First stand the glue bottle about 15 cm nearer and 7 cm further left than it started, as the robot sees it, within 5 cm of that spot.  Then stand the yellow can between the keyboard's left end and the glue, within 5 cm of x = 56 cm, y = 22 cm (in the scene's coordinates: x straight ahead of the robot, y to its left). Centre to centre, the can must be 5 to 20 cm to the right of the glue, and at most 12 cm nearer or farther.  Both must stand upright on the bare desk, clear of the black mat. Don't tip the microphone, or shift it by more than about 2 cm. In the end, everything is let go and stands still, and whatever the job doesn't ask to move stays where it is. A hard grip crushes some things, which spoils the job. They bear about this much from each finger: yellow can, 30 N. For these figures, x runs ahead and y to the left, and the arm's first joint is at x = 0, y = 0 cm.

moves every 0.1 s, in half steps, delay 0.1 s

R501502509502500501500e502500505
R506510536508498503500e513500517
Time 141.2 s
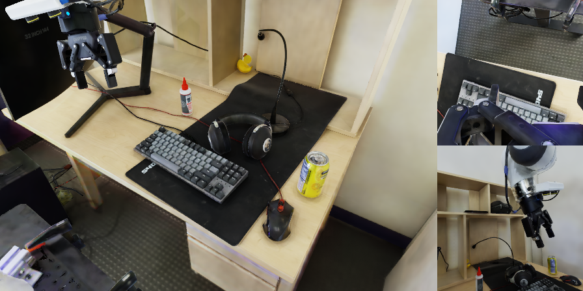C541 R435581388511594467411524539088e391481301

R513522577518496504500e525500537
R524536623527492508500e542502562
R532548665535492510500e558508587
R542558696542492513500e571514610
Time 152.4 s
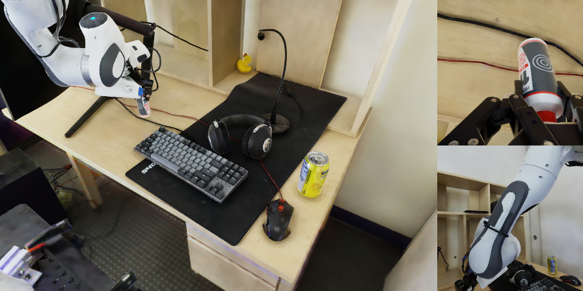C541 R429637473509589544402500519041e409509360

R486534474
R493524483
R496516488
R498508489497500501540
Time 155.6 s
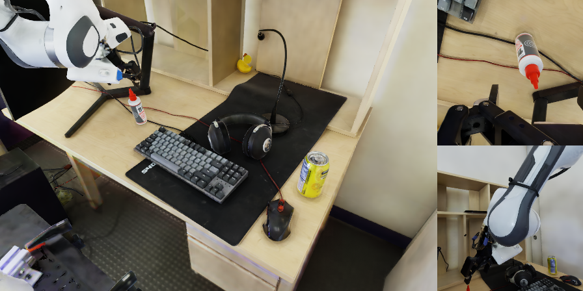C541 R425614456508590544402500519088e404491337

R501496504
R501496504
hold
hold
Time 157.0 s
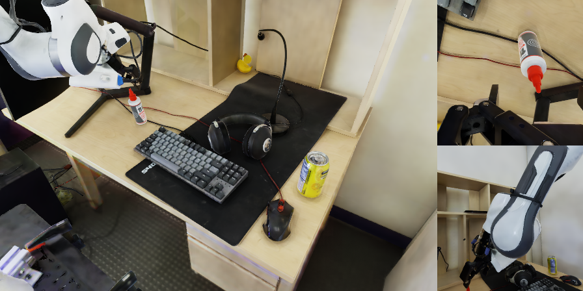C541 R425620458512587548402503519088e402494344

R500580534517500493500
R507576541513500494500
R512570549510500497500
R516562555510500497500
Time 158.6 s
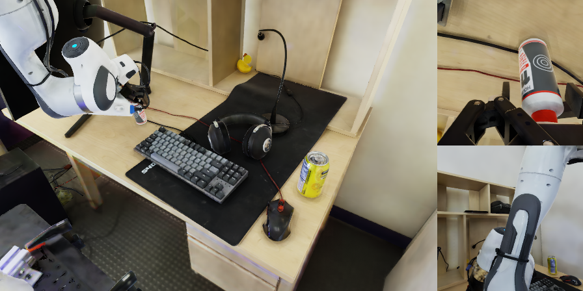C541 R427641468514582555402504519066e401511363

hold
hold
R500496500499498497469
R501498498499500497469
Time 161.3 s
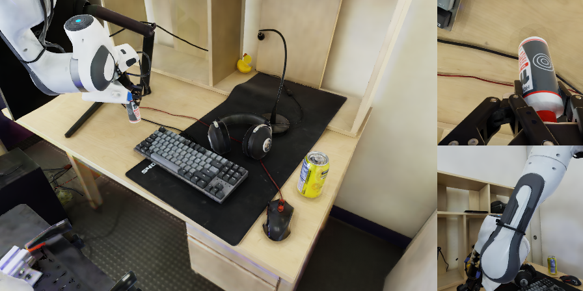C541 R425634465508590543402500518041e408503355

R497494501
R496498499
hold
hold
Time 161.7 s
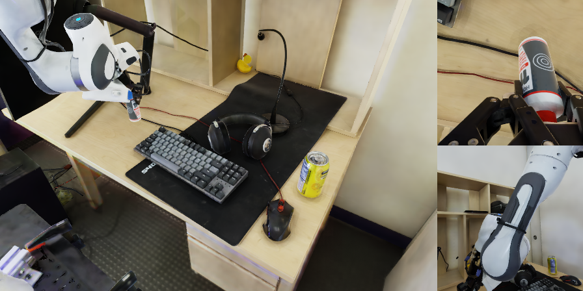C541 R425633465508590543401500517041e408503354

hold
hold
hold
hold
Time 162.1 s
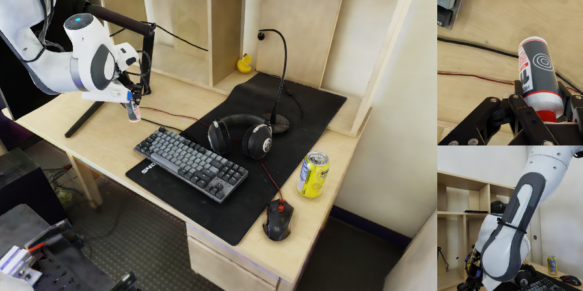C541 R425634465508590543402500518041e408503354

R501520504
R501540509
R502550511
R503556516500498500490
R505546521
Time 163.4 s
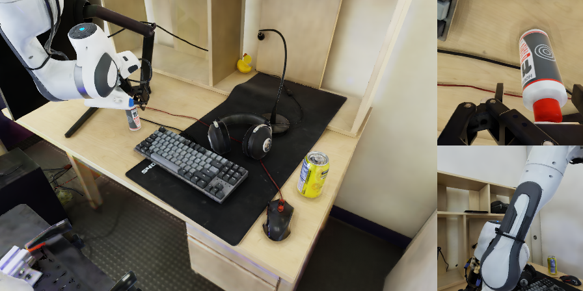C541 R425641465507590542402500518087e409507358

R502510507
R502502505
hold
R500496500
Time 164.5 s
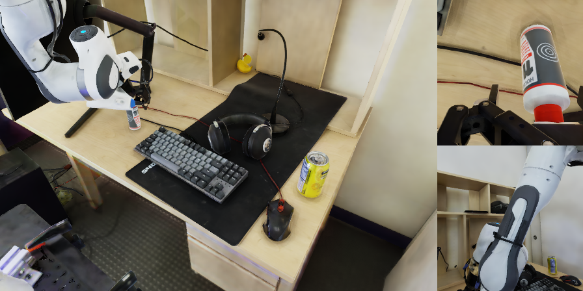C541 R425639467508589544402500518088e408506357

R488388426
R486382414493500502500
R484382409492500504500
R482384408493498502500
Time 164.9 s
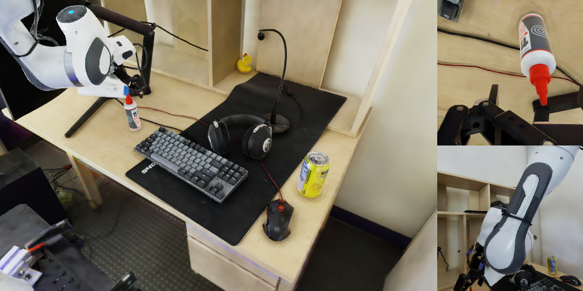C541 R424625462508589546402500518088e407498349

R485420422493498502500
R488454438492496499500
R491484454491496501500
R493500466493496502500
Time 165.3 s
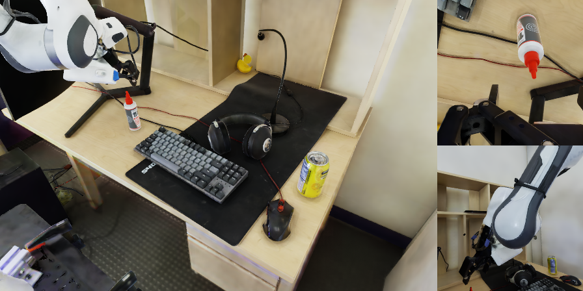C541 R423612455508589545402500519088e405490336

R494504475493496502500
R495504477494496500500
R496498482
R498494489
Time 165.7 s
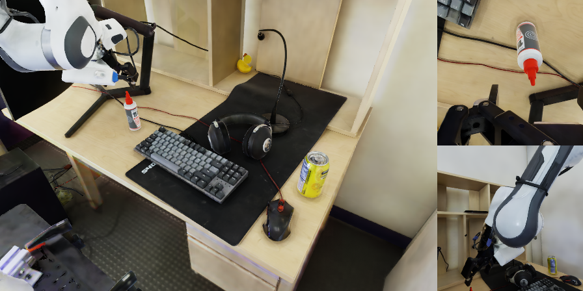C541 R423614453507590543402500517088e405489335

R498494493
R499496497
hold
hold
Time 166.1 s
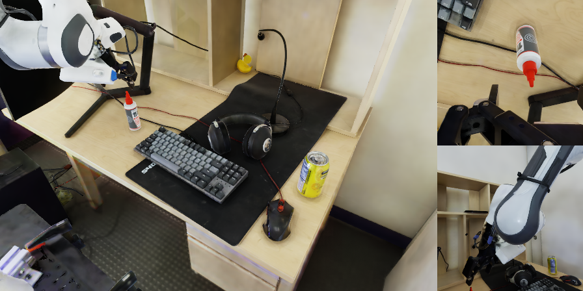C541 R422612452507590543401500517088e405489334

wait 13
R517502506500504500500e504504506
R562502510497512501500e517508512
R631504513493524502500e536516524
R711506510486538503500e561526532
R786510496481550506500e586538539
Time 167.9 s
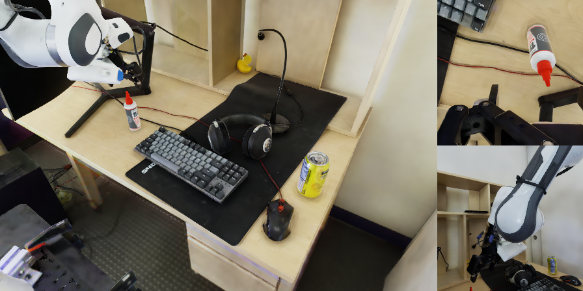C541 R436613451511591539403500526088e409490335

R722510497485538505500e568534535
R750512477484542509500e583544534
R778516443481548512500e600552530
R714512454485536512500e579544522
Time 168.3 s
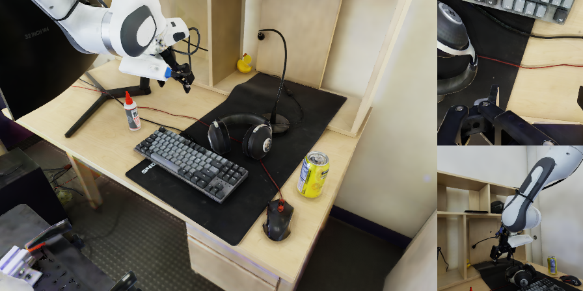C541 R476614446516595527413501549088e420495338

R758512416485542512500e599554514
R777514374484548515500e611562504
R710510401489538513500e589552502
R726510367488540515500e599560491
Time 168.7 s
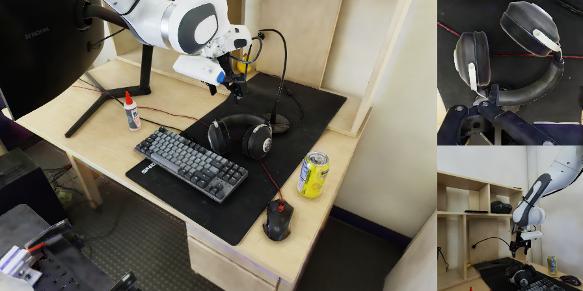C541 R516615427516598514427502569088e433501338

R719510339489544519500e602566481
R719508311488546521500e606572470
R660506362493532514500e580558478
R635506372495528513500e573556475
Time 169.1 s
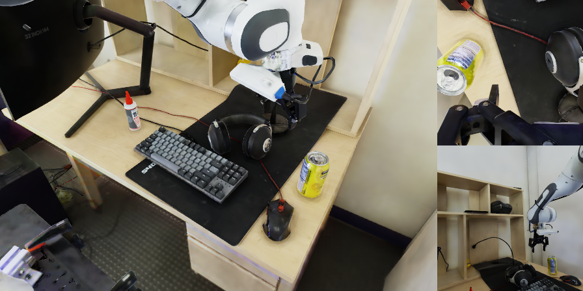C541 R547615399510599505445502583088e446508334

R598508399498522512500e558550480
R571504426499518510500e545542486
R547502457500510506500e531530492
R524502487501504504500
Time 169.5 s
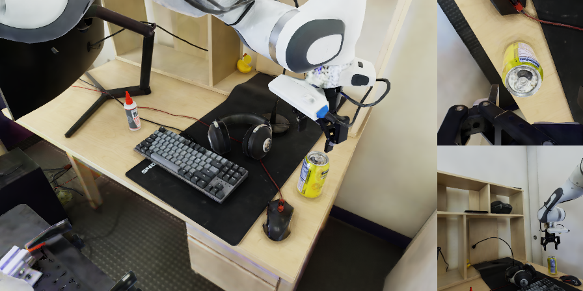C541 R559616384506600502454501589088e453513330

R509500505
R503500510
R501498509
R502498507
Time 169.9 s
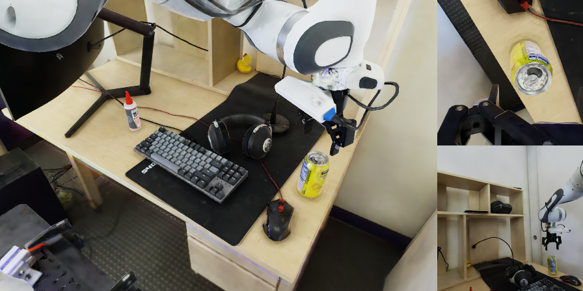C541 R560616384506600502455501589088e454514330

R502500505
hold
hold
hold
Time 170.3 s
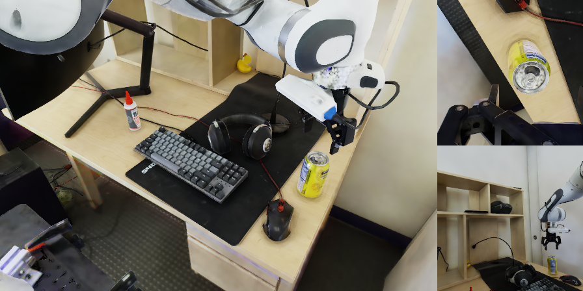C541 R560616384505600502455500589088e455515330

hold
hold
hold
R503528497
R508558496501500498500
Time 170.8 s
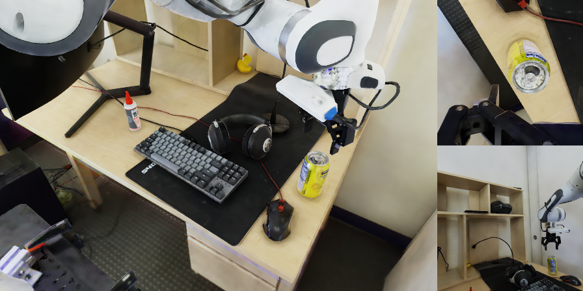C541 R561617385505600502454500589088e456516330

R508558496
R513572498
R516580502504500495500
R516578502504500495500
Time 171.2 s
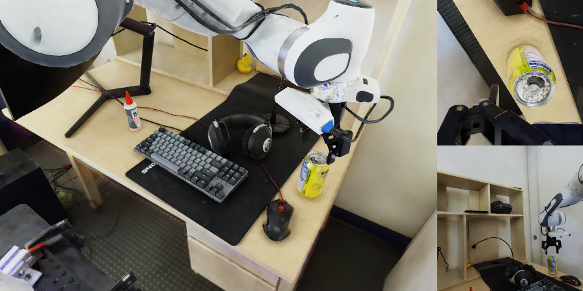C541 R560627384503600502454500589088e458519331

R516576504504500495500
R516560504502500494500
R517544506503500492500
R517524506503500492489
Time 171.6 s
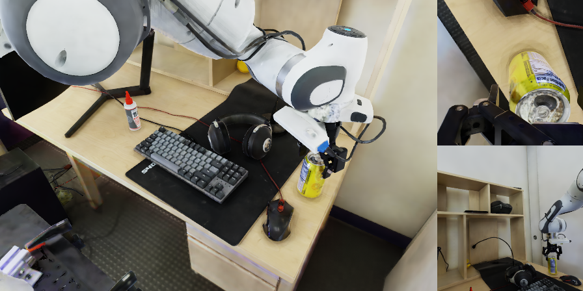C541 R560637384503600502454500589088e460524332

R515510505503500492489
R513502505502500494492
R513498505502500494500
R511500504502500494500
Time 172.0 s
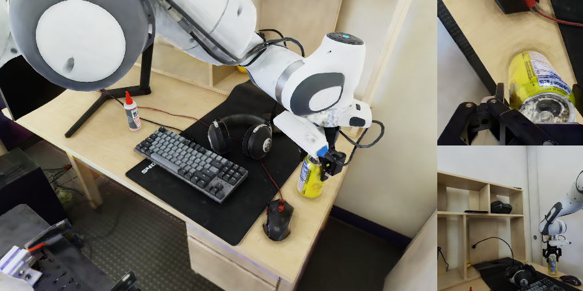C541 R561638384504600502454500589077e461525333

R510502501
R508502501
R504504499
hold
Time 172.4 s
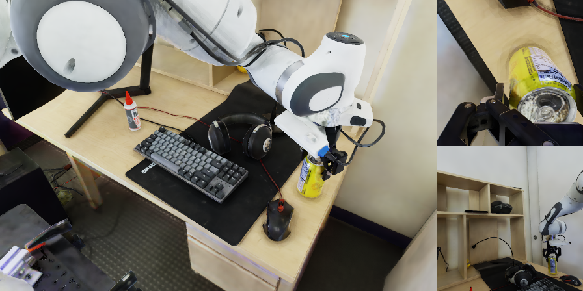C541 R562638385505600503454500589078e461525333

hold
R499500497500500500487
R497498497500500500487
R497498497500500500490
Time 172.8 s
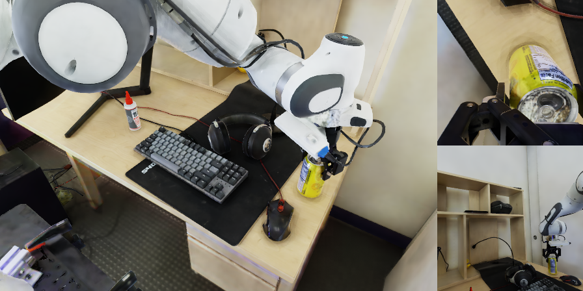C541 R563639385506600503454500589066e461526333

R497498497
R497500497
R497500497
R497500497
R497500497
R497500497
R497500497
R496500499
R494470498
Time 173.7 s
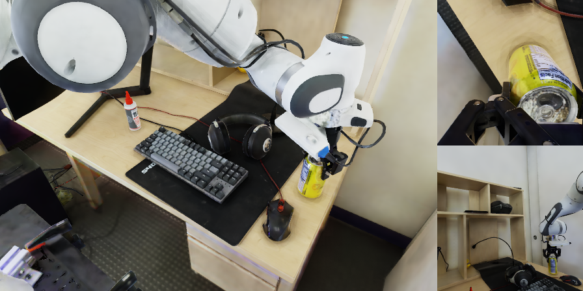C541 R563639385506600503454500589065e461525332

R494440500
R483416507
R468400512
R466422511
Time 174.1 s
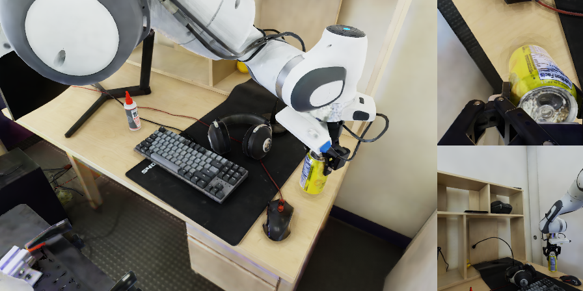C541 R563633385507600504454500589065e459522332

R469450510
R475476506
R482492504
R486494503
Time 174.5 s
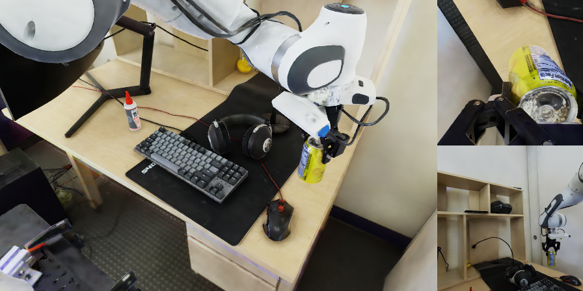C541 R560626386507600504453500588065e456517331

R492492506
R496490505
R501490504
R503494503
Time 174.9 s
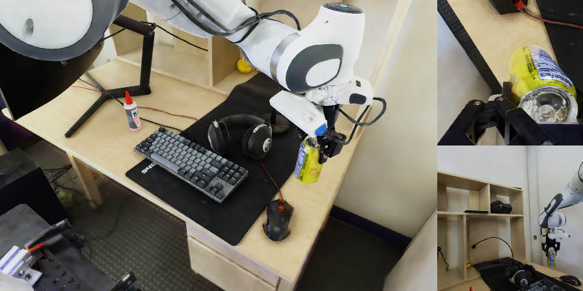C541 R559625386506600503454500589065e456517331

R504498501
R506500500
R506502500
R506502500
R506502500
R504504499
R504504499
R504504499
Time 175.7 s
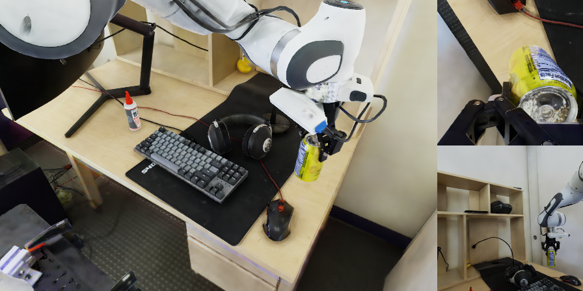C541 R559624386506600503454500589065e456516331

R504504499
R504504499
R503504499
hold
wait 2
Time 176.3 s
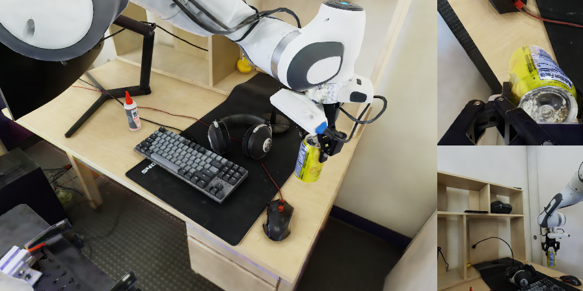C541 R559625386506600503454500589065e456516331

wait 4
R469498504500498500500
R440498506500494500500
R413496507500492500500
R394490506501486498500
R384484503501480496500
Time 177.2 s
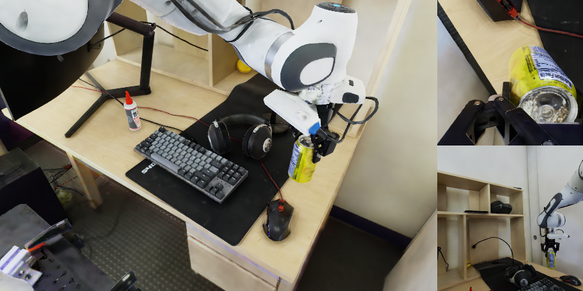C541 R554626387504600503452500588065e454514331

R380480497501474496500
R403482491501478496500
R404482489501476496500
R402484488503474497500
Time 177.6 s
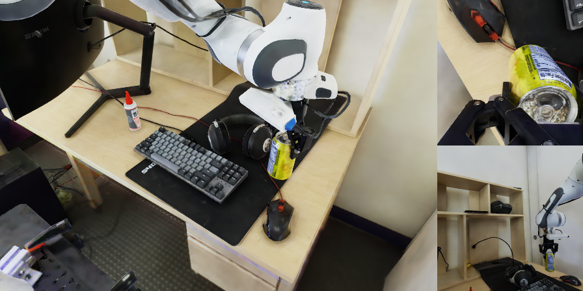C541 R540625390503600503444500583065e447507330

R392486493503470497500
R410488491504476495500
R408486495502476494500
R405486498502474494500
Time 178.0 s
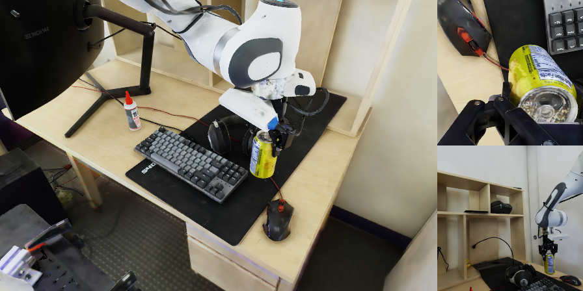C541 R527624390503600503434499575065e441500327

R395488503502470494500
R415488501504476495500
R412488502504476495500
R411488506504474495500
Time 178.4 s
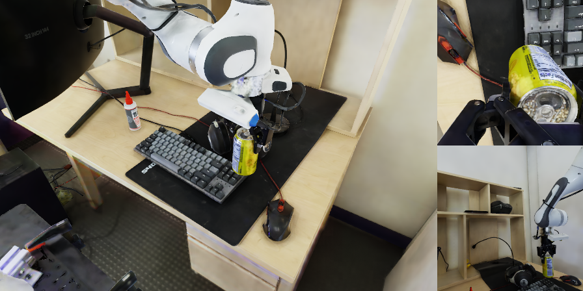C541 R516624393502600504427499568065e436496326

R402488512504470495500
R421488508504476495500
R419488511504476495500
R420490516504474495500
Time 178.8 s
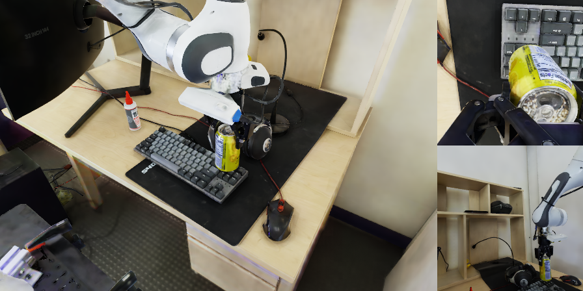C541 R504624396502600504419499559065e431493325

R411490523504470495500
R428492517504476495500
R427492520504476495500
R427492525504474495500
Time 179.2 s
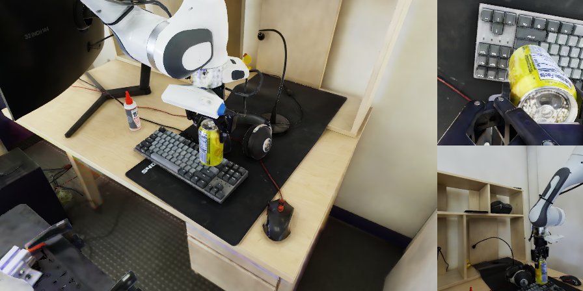C541 R493623402501600505413499549065e427492325

R420492533504472495500
R436492524504478495500
R433492527504476495500
R432494529504474495500
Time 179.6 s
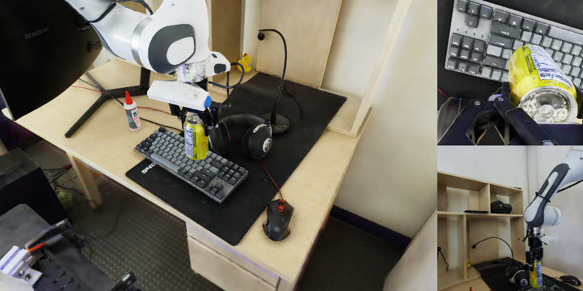C541 R483623408500600505408498539065e424491326

R424494534504470495500
R440494525504476495500
R437494526504476495500
R436494530504474495500
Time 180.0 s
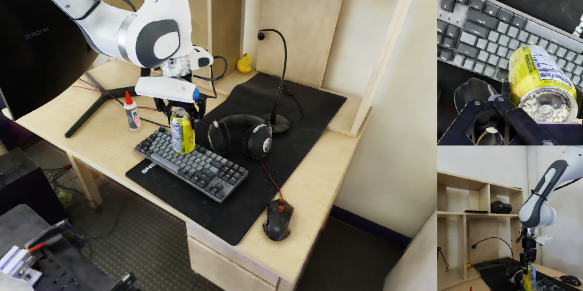C541 R472623415500600505404498527065e422491328

R428496536504472495500
R439496527503478497500
R439498529503476497500
R437498533503474497500
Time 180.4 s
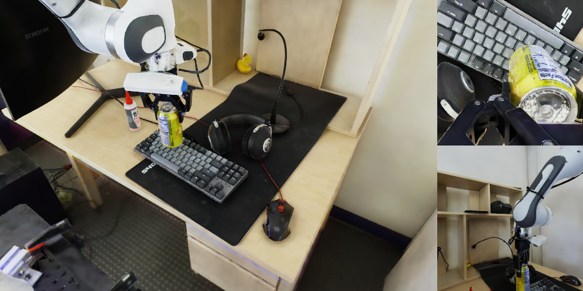C541 R463622421500600505401499517065e420491329

R428498540503470497500
R444500533503476499500
R442500539503478499500
R440502542503478499500
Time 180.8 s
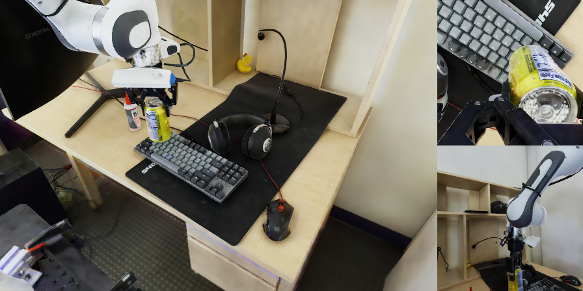C541 R453622426500600506400499505065e418491331

R432504548503478499500
R443506539502482501500
R441510540502488501500
R440512542
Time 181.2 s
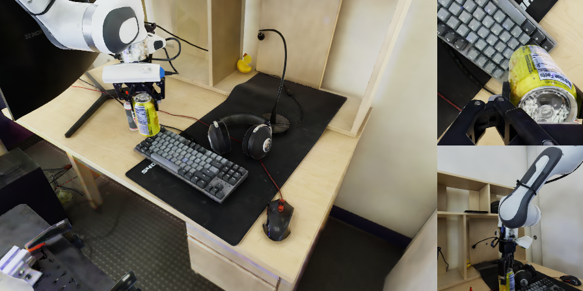C541 R443622434499600507400500495065e417492334

R432516548
R432536548
R435556545
R456554533
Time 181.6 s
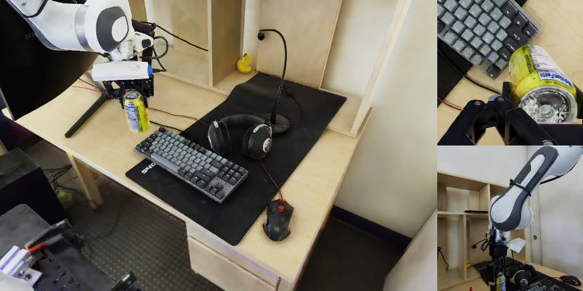C541 R433625440500600506400500493065e417494338

R477564524
R494568517
R502564511
R504558508
